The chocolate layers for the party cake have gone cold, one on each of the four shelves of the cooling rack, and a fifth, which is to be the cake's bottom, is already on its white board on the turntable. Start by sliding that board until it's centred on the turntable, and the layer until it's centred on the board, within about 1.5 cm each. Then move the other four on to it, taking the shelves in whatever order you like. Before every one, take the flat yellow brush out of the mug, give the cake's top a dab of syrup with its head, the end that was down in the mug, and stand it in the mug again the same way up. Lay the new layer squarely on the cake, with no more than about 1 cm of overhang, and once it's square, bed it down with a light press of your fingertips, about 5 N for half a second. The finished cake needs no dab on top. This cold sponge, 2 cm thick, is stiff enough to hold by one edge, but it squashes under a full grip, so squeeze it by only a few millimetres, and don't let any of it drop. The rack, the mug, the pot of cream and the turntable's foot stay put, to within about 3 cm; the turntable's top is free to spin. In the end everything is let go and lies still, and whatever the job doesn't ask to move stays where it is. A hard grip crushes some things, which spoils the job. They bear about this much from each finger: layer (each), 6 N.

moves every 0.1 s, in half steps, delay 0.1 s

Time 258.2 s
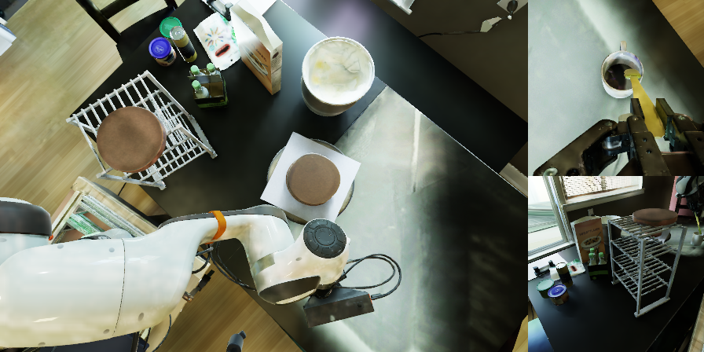C583 R530684193511586450403498475020e415575225

R525546499
R528546493
R529540492
R530536488
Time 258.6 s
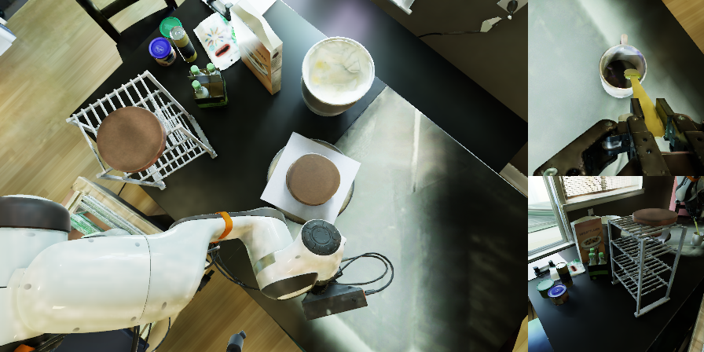C583 R530692192511586450403498475020e419578226

R529526492
R530520493
R531516495
R532514498
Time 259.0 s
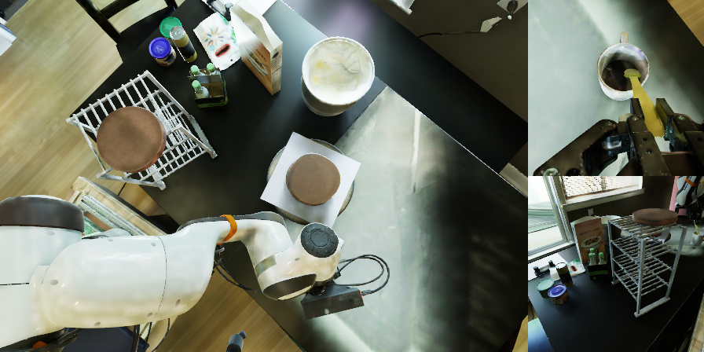C583 R530697190511586450403498475020e421580226

R532512498
R532512498
R535512497
R535512497
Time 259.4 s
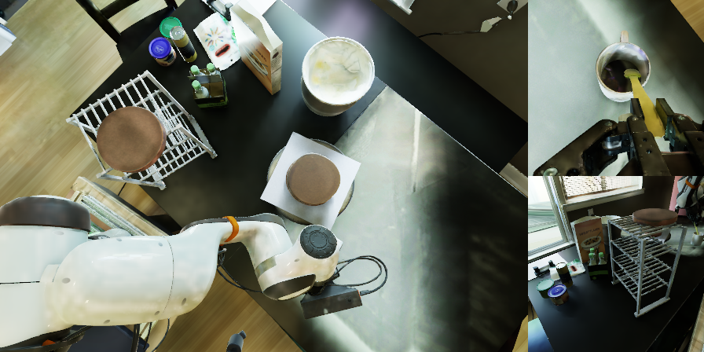C583 R530700189511586451403498475020e422582226

R534508499
R533502501
R533498505
R533494505
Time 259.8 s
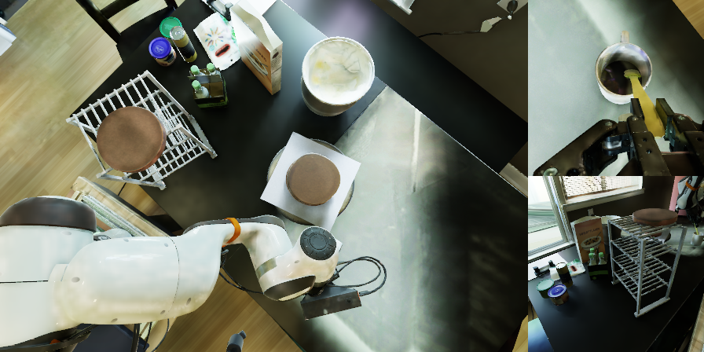C583 R530702188511586450403498475020e423583226

R532494507
R532494507
R527496504
R519498503
